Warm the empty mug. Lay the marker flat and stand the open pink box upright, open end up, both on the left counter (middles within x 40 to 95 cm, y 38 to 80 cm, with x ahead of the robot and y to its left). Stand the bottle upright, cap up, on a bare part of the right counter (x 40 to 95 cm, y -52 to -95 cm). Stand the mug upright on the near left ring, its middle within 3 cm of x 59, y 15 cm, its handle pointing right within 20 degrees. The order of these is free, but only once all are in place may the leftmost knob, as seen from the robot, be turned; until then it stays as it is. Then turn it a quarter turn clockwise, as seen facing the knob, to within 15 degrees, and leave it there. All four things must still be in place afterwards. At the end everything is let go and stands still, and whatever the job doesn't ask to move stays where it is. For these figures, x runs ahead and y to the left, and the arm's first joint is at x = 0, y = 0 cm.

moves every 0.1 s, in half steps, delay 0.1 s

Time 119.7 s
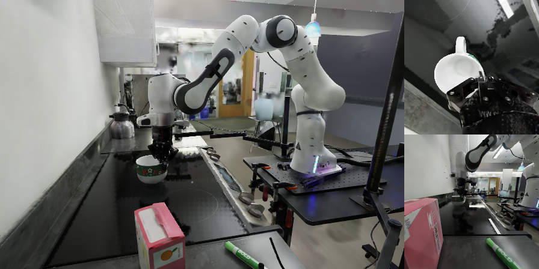C514 R464586444498600501588502453007e564461471

R508454502
R508456502
R508456502
R506458499
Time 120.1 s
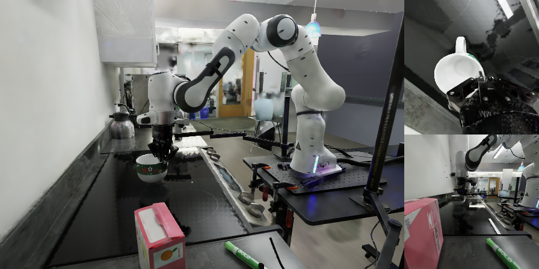C514 R464585445499600501588502453007e565460471

R502468498
R502482498
hold
R501510496
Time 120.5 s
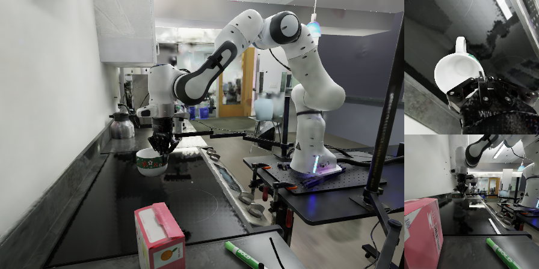C514 R464579445499600502588502453007e568458472

R501512496
R499510496
R497508497
R493506496
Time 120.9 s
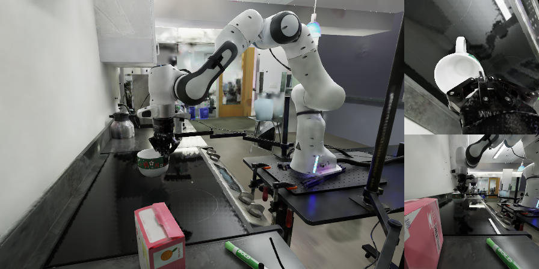C514 R465579445500600502588501453007e568458472

R492506498
R492504498
R492504498
R491502496
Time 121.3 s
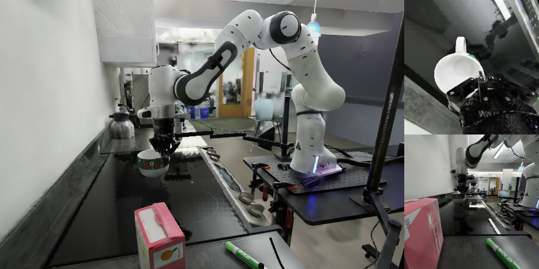C514 R466580445500600501588500453007e567458472

R491500496
R493500496
R492500498
R494498499
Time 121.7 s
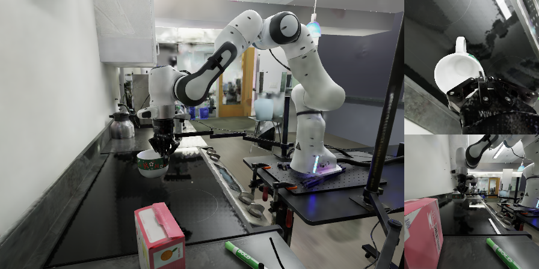C514 R465580445500600501588501453007e567458472

R496500499
hold
hold
hold
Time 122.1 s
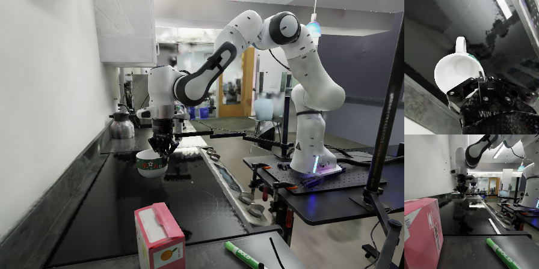C514 R464580444499600501589501453007e567459472

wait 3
R510498492500494500494
R521498486500490500494
R551498464500474500494
R580498446500460500494
R617496426500446500494
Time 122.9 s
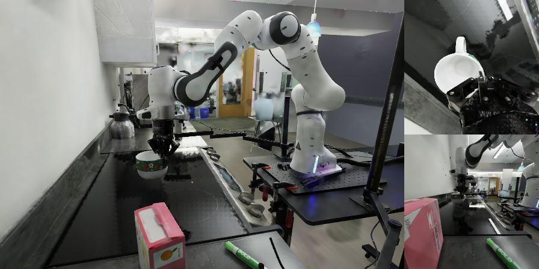C514 R466581441500600500592500460007e568458471

R643490417502436500494
R660486415503430503494
R665482420505426505494
R649494439507434506494
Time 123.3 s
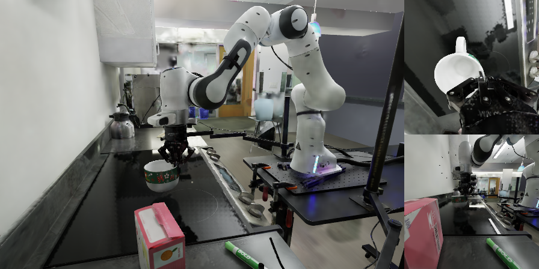C514 R482582425502600497600498490007e573454469

R628508457507442506494
R589528485507460506494
R556544506507474506494
R529540519505486505494
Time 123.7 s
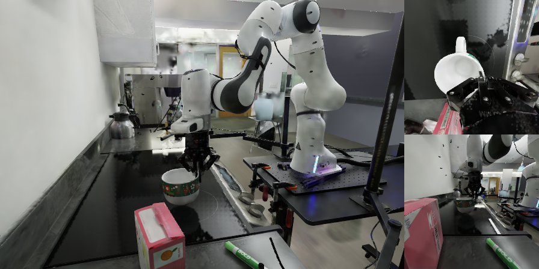C514 R499585414502600498599498517007e579450467

R514534521505492505494
R506522518503496505494
R505512515503496505494
R507506516505498505494
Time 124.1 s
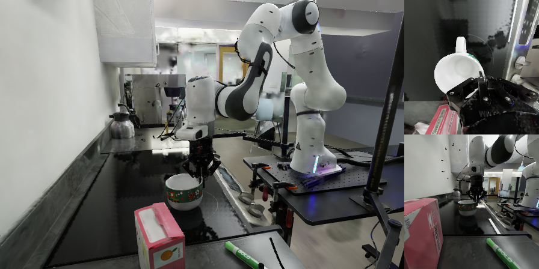C514 R501589414501600498598499520007e578451467

R509506516505498505494
R509506516505498503494
R509506516
R509506514
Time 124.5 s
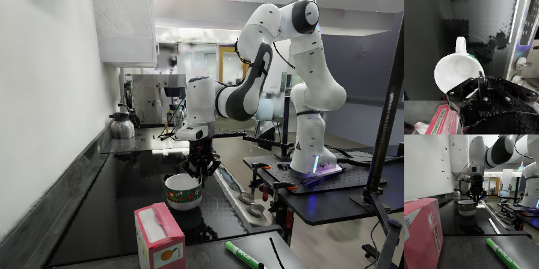C514 R500589415500600499598500521007e578451467

R510504512
R512504511
R512502509
R510502508
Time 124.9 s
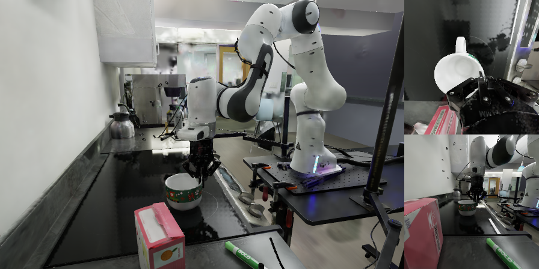C514 R500589416499600500598501522007e578451467

R509502506
R507502504
R506502501
R504502501
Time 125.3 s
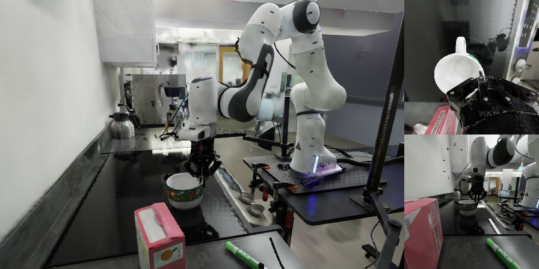C514 R501589416499600500598501521007e579451467

R504502501
R504502501
R504502501
R504502501
R504502501
R504502501
R504502501
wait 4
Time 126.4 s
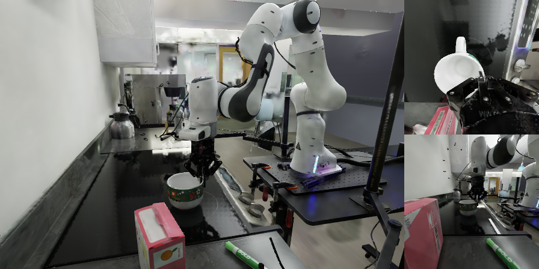C514 R502589416499600501598501521007e579450467

hold
R500502498500500500540
R500500498500500500540
R498498498498500500537
R488490491497500503527
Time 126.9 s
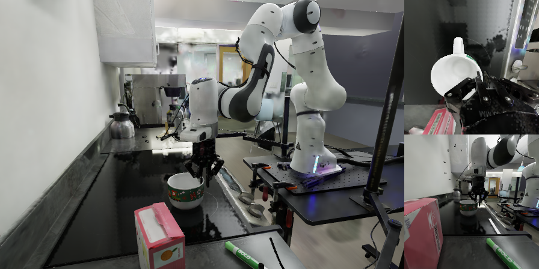C514 R503590418501600502598498521023e579450467

R484474490495500505518
R482460490495500505509
R484424488497498505500
R486390489496496507500
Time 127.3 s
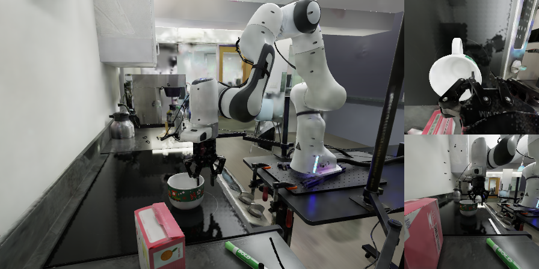C514 R504590418502600503598498521046e580450467

R498388483497484512500
R509398479500472516500
R534434477505454522500
R556464480512440529500
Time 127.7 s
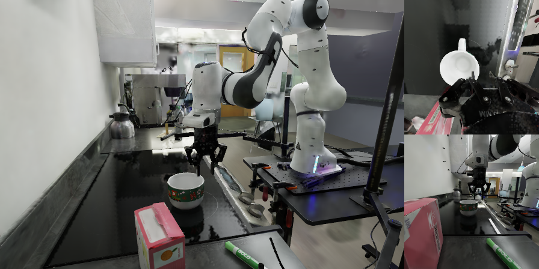C514 R504578417498600505596501529046e587446468

R570484479515428534500
R576488474515420536500
R578488472512418538500
R576484472510418537500
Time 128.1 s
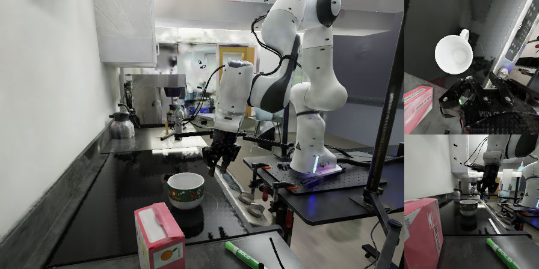C514 R515578414482598513579507561046e596442468

R578490472509420533500
R582496473508420530500
R588506474507422524500
R592516473504424517500
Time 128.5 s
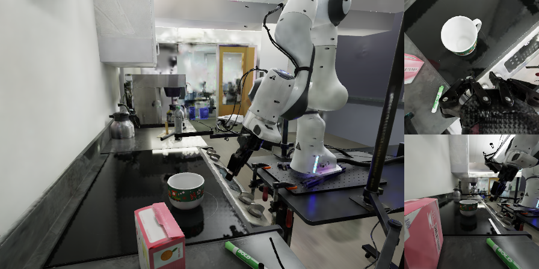C514 R527580413462592511546508588046e604440469

R596526474504426511500
R598532475505428507500
R596536474505430505500
R596538472503432503500
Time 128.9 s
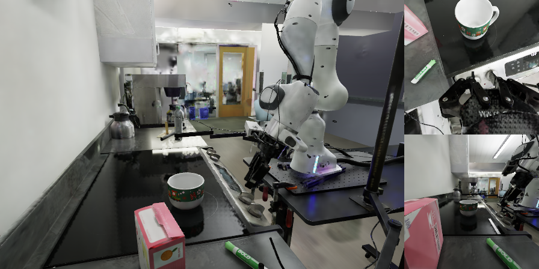C514 R540586413453589502509503600046e606439470

R581530469500446500500
R564526469499460496500
R541514470497476493500
R527506471495488493500
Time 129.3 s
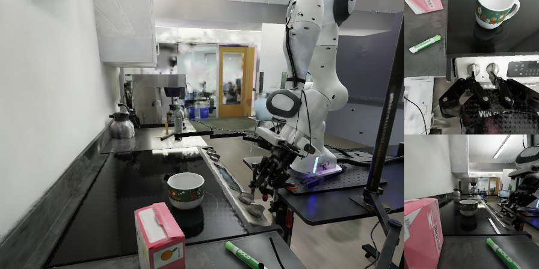C514 R550591412451587493482498598046e606439469

R519500471493494492500
R516498473493496494500
R516498473493496494500
R514498472493496494500
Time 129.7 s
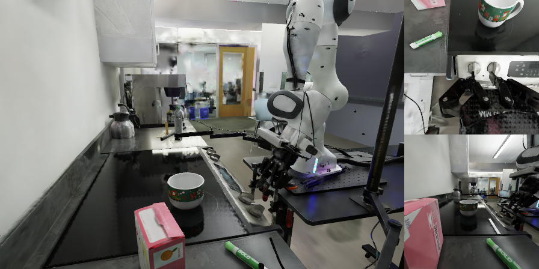C514 R551592412452587492480497598046e606440468

R512498476493496494500
R504498480495498495500
R499498487
R497500493
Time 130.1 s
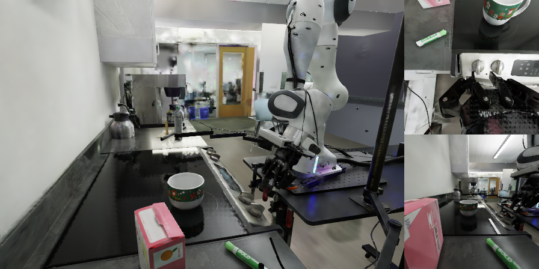C514 R553591409454588489478500598046e606440468

hold
R498504502
R499502504
R499502504
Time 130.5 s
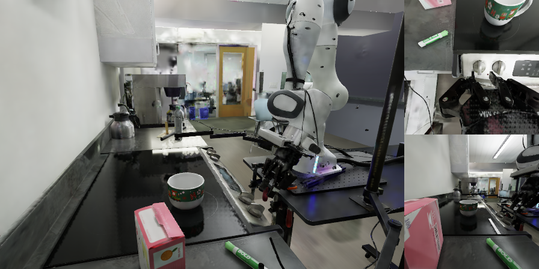C514 R553591408454588489478501598046e605440468

hold
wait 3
R496508499
R490516498
R480538496
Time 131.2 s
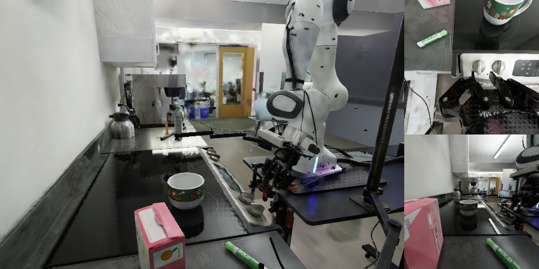C514 R553592409455589489478501598046e604440468

R468556495
R462566494
R461572493
R465562492
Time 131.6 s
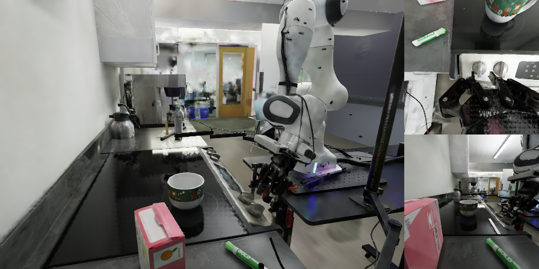C514 R550597408455589489477501597046e597443465

R471550492
R479532493
R482516496
R486506499499500506460
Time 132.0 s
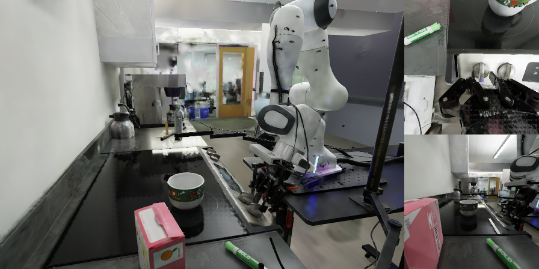C514 R548604407457590489478501598046e588447462

R487500501500500508460
R487500503500502508460
R489500504501502506468
R494500501501500506478
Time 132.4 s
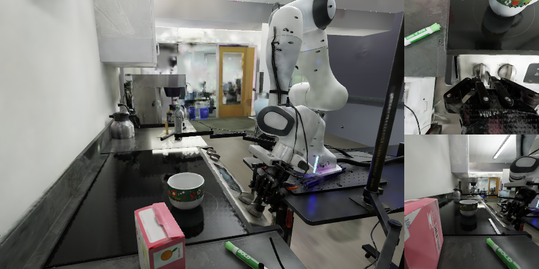C514 R547605407456589489478501598019e587447462

R496500501499500504486
R496500501501500504486
R496500501501500504486
R496500501498506502490
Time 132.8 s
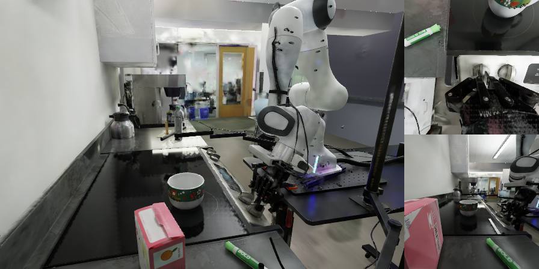C514 R546605407456589488478502598015e587447462

R496500501496512501490
R496500501488528499490
R496500501480542498490
R496500501472556496490
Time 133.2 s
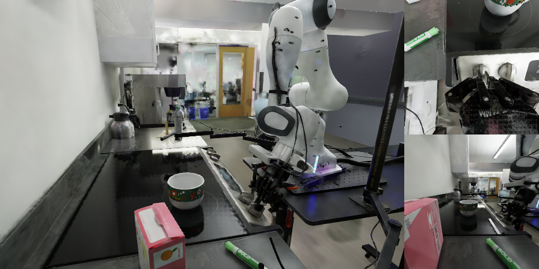C514 R546605407456589489486506599015e587448462

R496500501468566495490
R496500501464572494490
R496500501462576494490
R496500501462576494490
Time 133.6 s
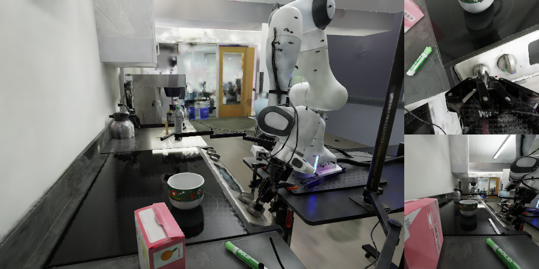C514 R546605407455589489519522596015e587448462

R496500501462576494490
R496500499462576494490
R496500499462578494490
R496500499462578494490
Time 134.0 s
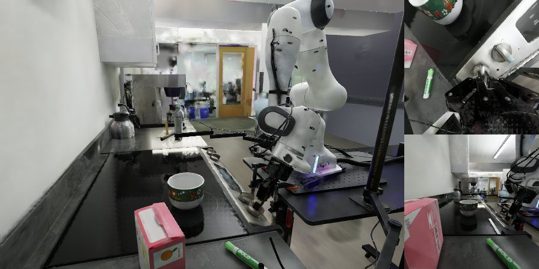C514 R546605407455589489555537575015e586448463

R496500499462578494490
R496500499464572494490
R496500499466566495490
R494500499476550497490
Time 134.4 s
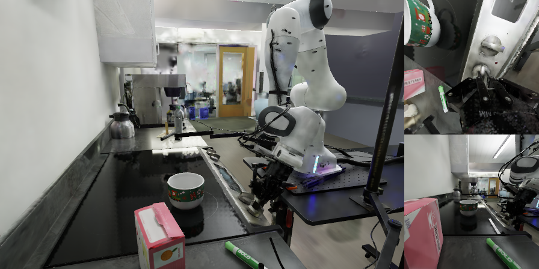C514 R546605407455588489579546540015e585448464

R494500499482538498490
R494500499490522500490
R494500499496512501490
R494500499498506502490
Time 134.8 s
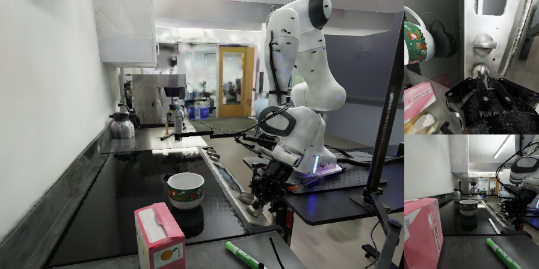C514 R546605407455588489586547521015e585448464

R494500499
R494500499
R494500499
R494500499
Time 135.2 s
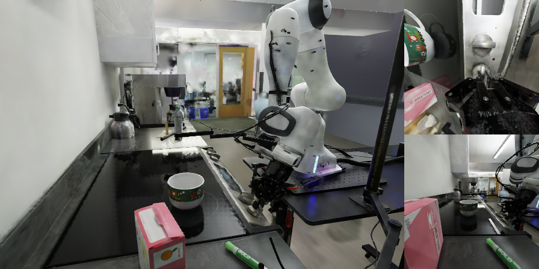C514 R546605407455588489586547519015e585448464

R494500499
R494500499
R494500499
R494500499
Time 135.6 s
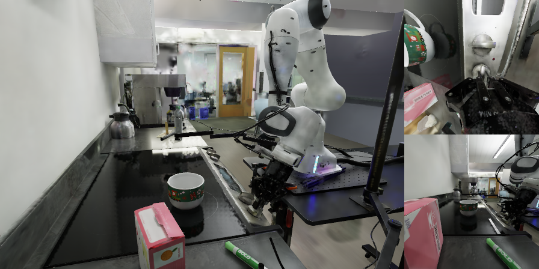C514 R546605407455588489586547519015e585448464

R494500499
R494500499
R496498499502500502522
R496498499502500502522
R496496499502500502522
R502496498500500500512
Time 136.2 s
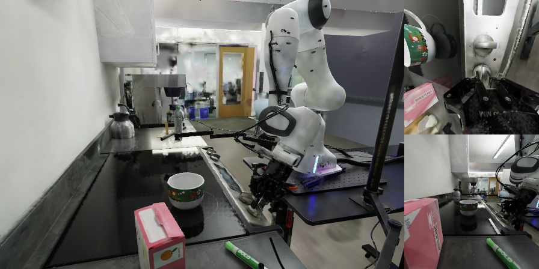C514 R546604407453588490586548519029e585448464

R514484503500500498540
R521470505500500498540
R539434511500500498540
R556400517502500498540
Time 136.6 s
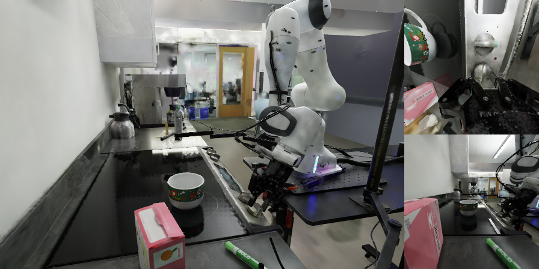C514 R546604406453588489586548518054e587447465

R556392523502498500530
R549394527501498504521
R536420531501496506512
R527448526
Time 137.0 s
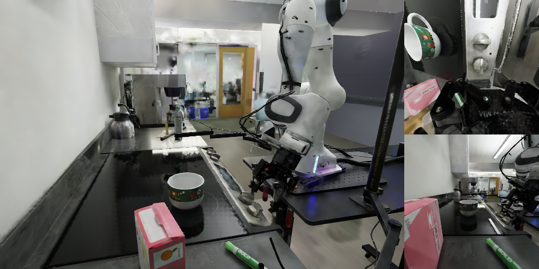C514 R551593406455589490587546518088e599441467

R522470521
R519482515
R519488508
R519488506
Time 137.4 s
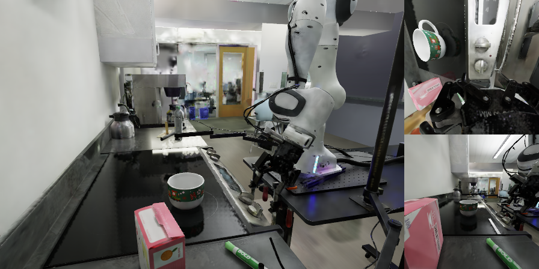C514 R552589408452587490585549518089e608439469

R513488505
R507488506
R503492505
R499496504
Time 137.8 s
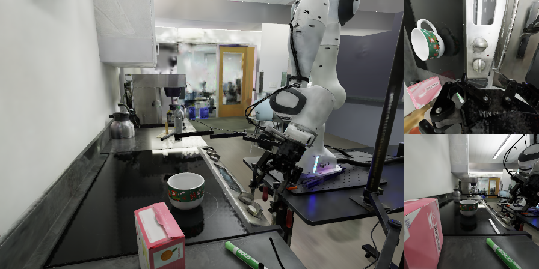C514 R554588409454588490586548519089e610439469

hold
hold
R500504498
R501504496
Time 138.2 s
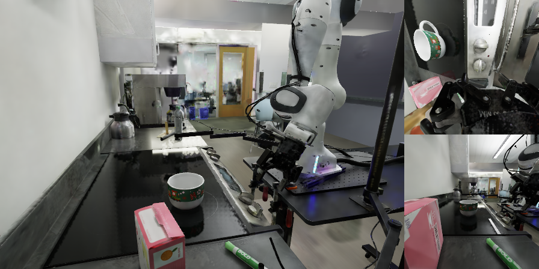C514 R554587410453588490586548519089e612438470

R501504496
R501504496
R500504498
R500504498
R500504498
R500504498
R500504498
R500504498
hold
R497500497
R497500497
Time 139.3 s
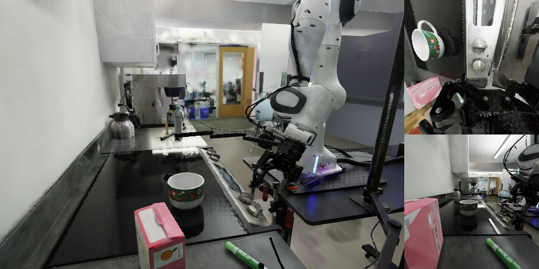C514 R555588410454588490586547519089e611438469

R497498497
R497498497
R497498497
hold
